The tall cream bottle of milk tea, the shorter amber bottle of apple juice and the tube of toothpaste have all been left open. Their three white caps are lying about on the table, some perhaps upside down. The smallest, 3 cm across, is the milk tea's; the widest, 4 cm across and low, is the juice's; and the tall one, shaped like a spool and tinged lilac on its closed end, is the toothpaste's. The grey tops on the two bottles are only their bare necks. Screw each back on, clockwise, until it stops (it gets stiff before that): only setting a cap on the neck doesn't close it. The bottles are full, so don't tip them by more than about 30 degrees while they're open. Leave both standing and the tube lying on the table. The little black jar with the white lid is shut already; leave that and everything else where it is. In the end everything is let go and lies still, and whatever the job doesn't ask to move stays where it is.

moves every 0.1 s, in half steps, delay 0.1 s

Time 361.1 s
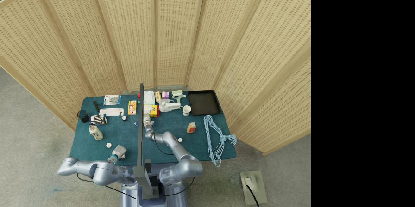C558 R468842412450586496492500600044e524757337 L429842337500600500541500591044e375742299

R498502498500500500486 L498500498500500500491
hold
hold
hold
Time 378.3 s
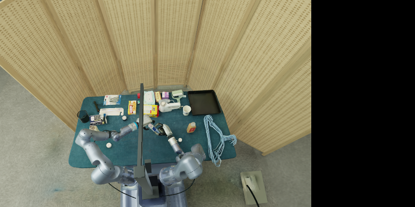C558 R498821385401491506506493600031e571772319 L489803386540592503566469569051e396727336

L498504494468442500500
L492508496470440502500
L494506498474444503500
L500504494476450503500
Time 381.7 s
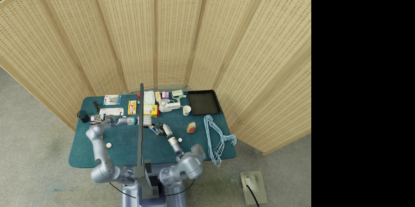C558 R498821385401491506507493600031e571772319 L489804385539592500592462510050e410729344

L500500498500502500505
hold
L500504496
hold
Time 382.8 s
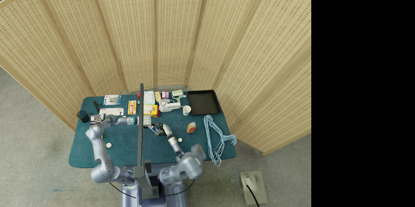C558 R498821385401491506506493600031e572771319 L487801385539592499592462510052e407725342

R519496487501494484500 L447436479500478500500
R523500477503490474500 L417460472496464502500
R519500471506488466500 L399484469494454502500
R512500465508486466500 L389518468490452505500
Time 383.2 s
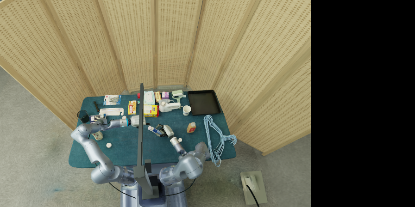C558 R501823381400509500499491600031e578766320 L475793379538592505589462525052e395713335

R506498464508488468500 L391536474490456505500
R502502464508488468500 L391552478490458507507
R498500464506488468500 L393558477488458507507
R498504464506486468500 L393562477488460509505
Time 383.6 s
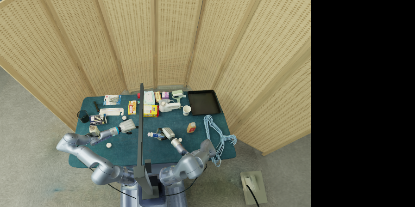C558 R504828372409541491485489598031e585759322 L451802373531595511577469556055e381712320

R494502464506486470500 L393562479488462509500
R496508466508488468500 L393562479487462511500
R492508466508488470500 L397562477487462511500
R492512466508488468500 L397560475485462511500
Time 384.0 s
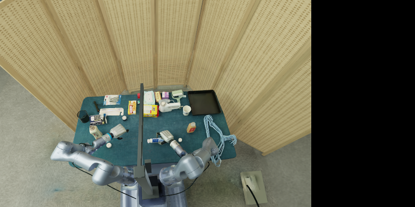C558 R504832364425564484471490595031e587755324 L430814369520598510562480576055e375716310

R492514468506488468500 L397558475485462513500
R491514474505490474500 L395556475487460515500e484520451
R489516479505492480500 L397554473487460513500e486522453
R491518490505496486500 L411546473488466509500
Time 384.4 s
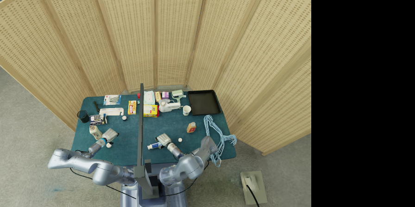C558 R504838357444580481461494592031e585755326 L408826364507600505541493591055e372719302

R490516495503498490500 L423540478490470509500
R494510504504500494500 L447534485494478508500
R496506506 L465532488494482506500
R496498508 L484518495498490502500
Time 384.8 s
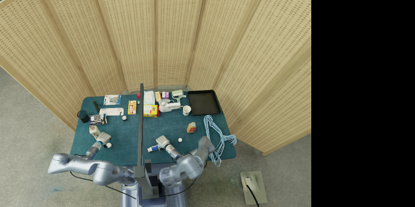C558 R503842355449584481459496591031e582758326 L396833361499600500527500596055e371723298

R498496506 L496506498
R498494506
R498494506
R498494506
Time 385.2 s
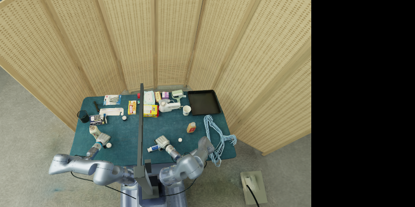C558 R503842355449584481459495591031e582758326 L396834360500600500524500597055e371724298

R498494506
R498494506
R498494506
R498496504
R498496502
hold
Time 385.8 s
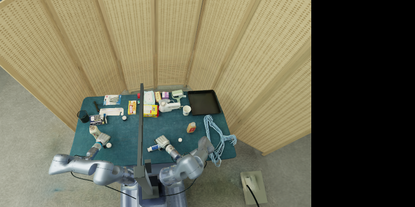C558 R503842356448583482460495591031e582758326 L396834360500600500524500597056e371724297

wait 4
R500500500500498500540
R500500500500500500540
R502502500498500498521
R500502500498500500505
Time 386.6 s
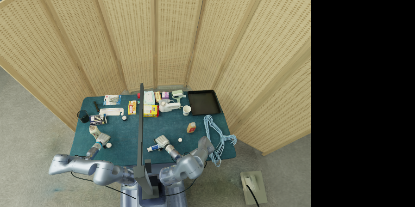C558 R503841356448584482460495591058e581758326 L396834360500600500524500597056e371724297

hold
hold
R504502500
hold
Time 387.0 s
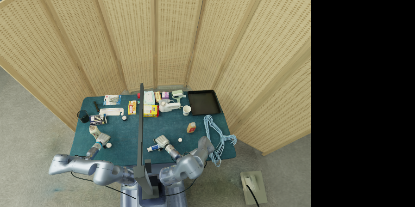C558 R503841356448583481459495591058e582758326 L396834360500600500524500597056e371724297

hold
R512484505502510504500
R524466509504520508500
R547460518507534516500
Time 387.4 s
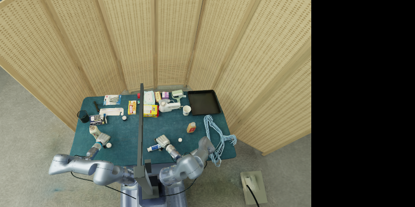C558 R505839357446583484463494593058e583758324 L396834360500600500524500597056e371724297

R567464523509544522500
R583474522511548523500
R583482516511548523500
R585486512511548523526
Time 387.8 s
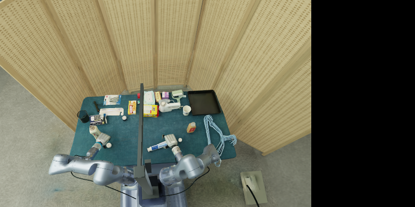C558 R520832361431571512500484599058e589762311 L396834360500600500524500597056e371724297

R588486510509548520526
R588486508509548520514
R588484508511548523500
R590486507511546521500
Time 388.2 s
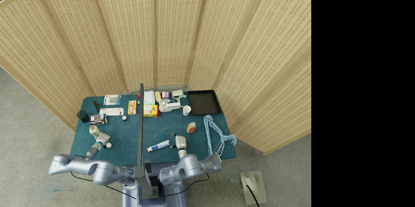C558 R538830363429558540536481591082e590767298 L396834360500600500524500597056e371724297

R592486505511546521500
R592486507511548523500
R592486509511548523500
R589486513511548523500
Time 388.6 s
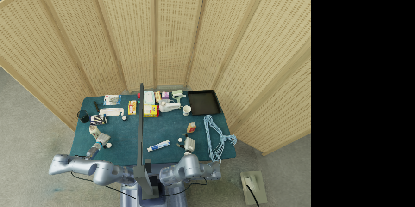C558 R554828364436545563563483576082e588769290 L396834360500600500524500597056e371724297

R589486517511548523500
R585486526511548523500
R582488532511548523500
R564490541511542521500
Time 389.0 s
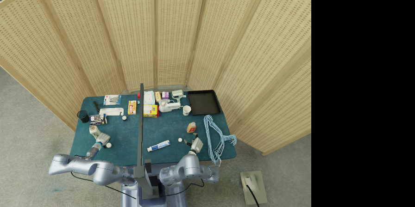C558 R574825369458528586589492546082e584772287 L396834360500600500524500597056e371724297

R548494546509536518500
R524498547507524514500
R510502543505516510500
R501500524502508504500
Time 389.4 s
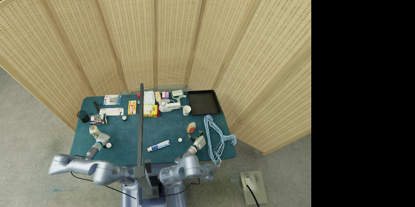C558 R580825378473521594596499528082e580775290 L396834360500600500524500597056e371724297

R498498508e499500516
Re503496510
hold
hold
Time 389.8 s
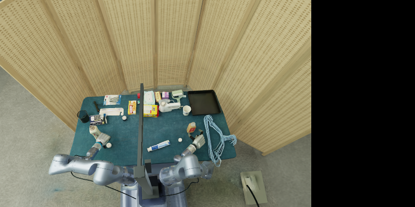C558 R580825379474521594596500527082e579776293 L396834360500600500524500597056e371725297

hold
R495502518 L502512500
R490506536 L502526498
R486510545 L504534496
R486512545 L502536494
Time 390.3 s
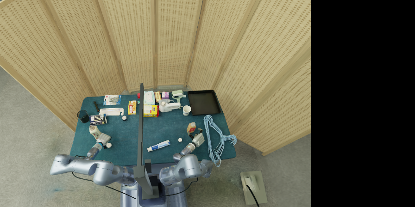C558 R579825384474520594596499527082e577776297 L396838360500600501524499597056e372728298

R490510538e486498547 L502530496
R492508530e492494546 L502524498
R497504520 L502516498
R499502512 L500510498
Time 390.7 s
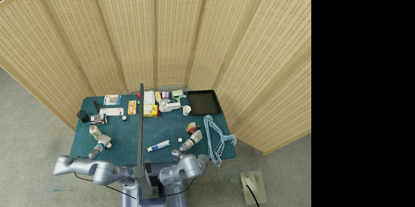C558 R577827390474520594596500527082e574776304 L396843360500600500524500597056e373732298

R500502506500500502460 L500504500498502502474
R498502502500500502460 L500502500498502502474
R500502500500500500460 L502500500500500500490
R502502500500502500460
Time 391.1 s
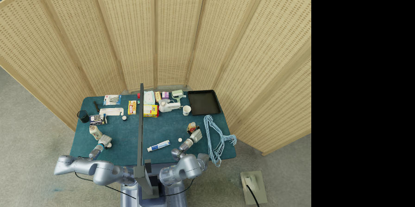C558 R577827391474520594596500527050e574776305 L396844360499600500525500597038e373733298

R502500500500502500460
R502500500500500500460
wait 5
R500494498 L516486505496498500500
R500486498 L532472510494494500500
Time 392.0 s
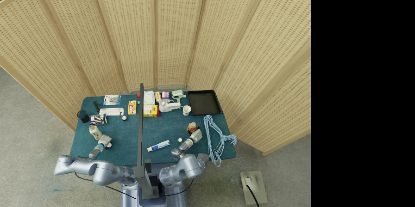C558 R577827391474521594596500527050e574776305 L397843360499600499525502597038e373732300

R480480501502494500490 L559464527492488498500
R462474504502488500490 L576466532490482497500
R428482504502474500490e511488521 L590464537490480495500
R408488505504466500490e507488524 L586466534488480497500
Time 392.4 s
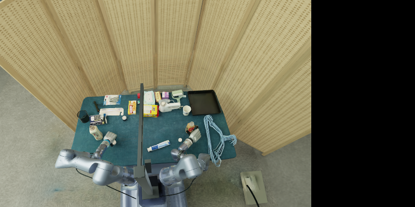C558 R570824391466520592594501535050e575775306 L412836366499600493516507599038e377729311

R394496505500462498490 L586466532490482499500
R394494505502462500490 L588462535492484502500
R392492505502462500490 L588458535494484502500
R394494505502462500490 L590454535494484502500
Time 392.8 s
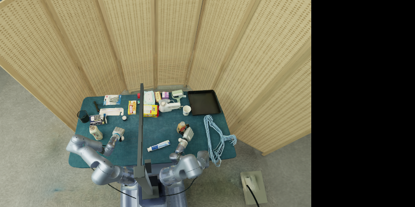C558 R549824391444521580582500558050e576774309 L430828372500599486504514599038e390726330

R392492505502462500490 L588452533496484504500
R392494505502462500490 L588450533498484504500
R392492505502462500490e484490539 L589448531500486504500
R392494505502462500490e482488543 L589444529502486504500
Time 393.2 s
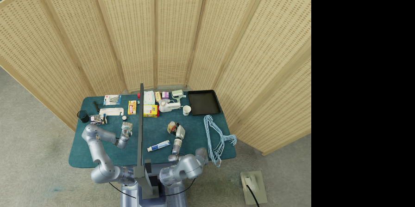C558 R528824392425521562564501577050e574772314 L448818379499599484493516598038e409723343

R396494505502464500490 L589444527504486502500
R394496505502464500490 L589444525506486502500
R406494505502468500490 L589446523506486504500
R418494504502470500490 L589446521508488504500
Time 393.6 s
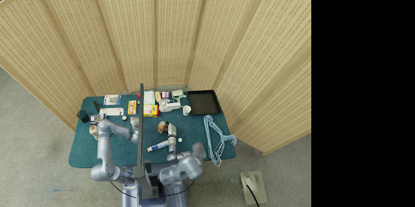C558 R508824392412521543544501590050e571770321 L466807385498599488482512598038e429720348

R442498503502478500490 L589450519510488505500
R460502502502486500490 L589454519510488505500
R478510501502494500490 L593462519512488503500
R486512499 L593468517512488503500
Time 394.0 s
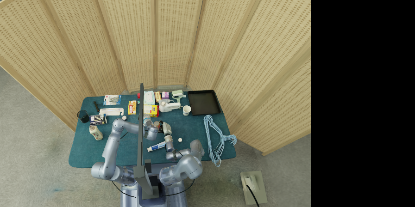C558 R500826393408521533534501594050e568769324 L483798389496600495472504596038e451719346

R494510500 L583486512510490505500
R496506502e488500507 L574498510510492503500
R494502500e490496509 L556520505508494500500
R496500500 L542532506508496500500
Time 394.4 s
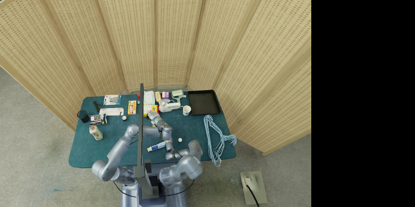C558 R499827393408520533534500594050e566770325 L498797392494600501466497594038e469722339

L520522503
L510506501
L502496504
L502496502
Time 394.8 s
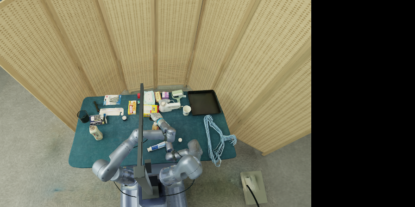C558 R499827393408520533534500594050e566769325 L500800392493600503465495594038e474726335

L502498502
L502498502
L500498502
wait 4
L498510506
L496520508498498498500
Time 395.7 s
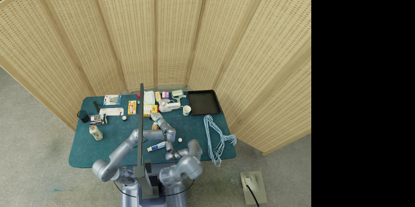C558 R499827393408521533534500594050e566769325 L500800393493600503465494594038e474727335

L496528504
L498528502
L500526502498502498500
L498524502
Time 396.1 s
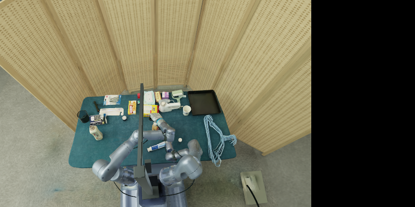C558 R499827393408520533534500594050e566769325 L499806393494600502464496593038e474729335

L500520504
L500516504
L500514502
L500512500
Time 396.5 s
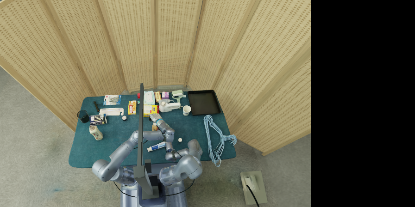C558 R499827393408520533534500594050e565769325 L499807394494600502465496593038e473730335

L500512500
L500512500
L500512498
L500512498496512500500
L500512498496524500500
L500512500496538500500
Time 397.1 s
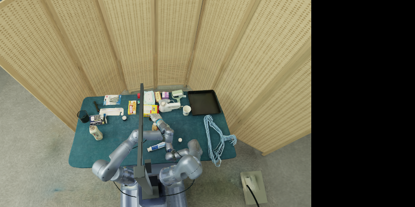C558 R499827393408520533534500594050e565769325 L499807394494600502473496596038e469728338

L498512500496546500500e430468542
L496510500496548500500e428466538
L494508500496548502500
L494508500496548502500
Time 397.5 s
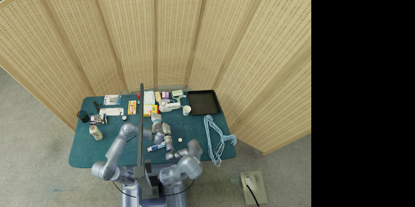C558 R499827393408521533534500594050e565769325 L500808394495600503507498600038e455723345

L494506500496548502500
L494506500496548502500
L494504502498548502500
L494502504498548502500
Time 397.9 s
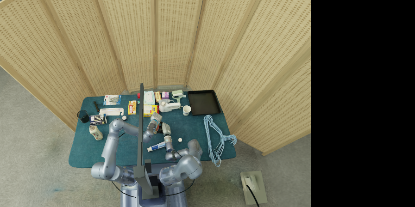C558 R499827393408521533534499594050e566769325 L500809393495600502542501591037e440719349

L496500504498548502500
L496500504498548500500
L498500502498548500500
L498498504498548500500
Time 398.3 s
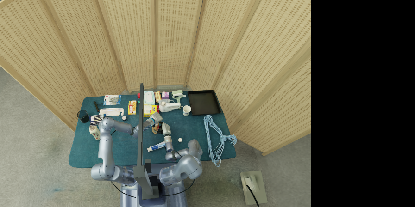C558 R499827393408521533534500594050e566769325 L499810393494600502571503571037e427716349

L500498502498550500500
L500498502498550500500
L500498502498550500500
L500498500498550500500
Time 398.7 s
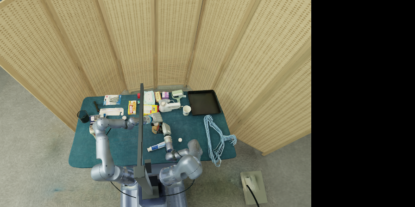C558 R499827393408521533534500594050e566769325 L499810393495600502591504542037e422716348

L502498498498550500500
L504500496496550500500
L507502488496552502500
L507502486496544500500
